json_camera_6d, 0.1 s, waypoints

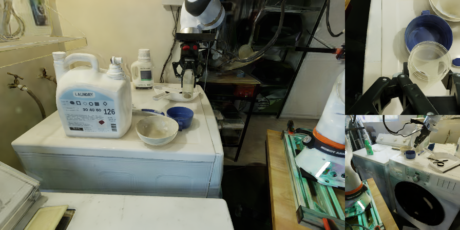R 64 -120 676, -4 100 -5, -100 -4 4, 47. Camera 479, 3 -88 -48
{"arm": {"position": [0.064, -0.120, 0.676], "rotation": [-0.039, -0.049, -0.998, -0.998, -0.041, 0.041], "gripper": 0.047}}

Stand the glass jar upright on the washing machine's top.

{"arm": {"position": [0.055, -0.109, 0.712], "rotation": [-0.046, -0.279, -0.959, -0.995, -0.074, 0.070], "gripper": 0.007}}
